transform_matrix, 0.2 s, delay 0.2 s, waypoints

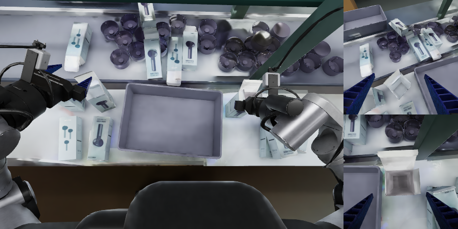R 385 -299 216, 50 -3 -87, -6 -100 0, 103. L 434 281 341, 75 -30 -59, -39 -92 -3, 98. Camera 167 11 884, 25 -3 -97, 0 -100 3
right matrix: 0.865 -0.058 0.499 0.385 -0.049 -0.998 -0.032 -0.299 0.500 0.003 -0.866 0.216; gripper: 0.103
left matrix: 0.532 -0.386 0.754 0.434 -0.247 -0.922 -0.298 0.281 0.810 -0.028 -0.586 0.341; gripper: 0.098

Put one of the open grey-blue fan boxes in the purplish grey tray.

right matrix: 0.864 -0.059 0.500 0.408 -0.049 -0.998 -0.032 -0.301 0.501 0.003 -0.865 0.180; gripper: 0.093
left matrix: 0.485 -0.485 0.728 0.419 -0.337 -0.872 -0.356 0.233 0.807 -0.073 -0.586 0.338; gripper: 0.087
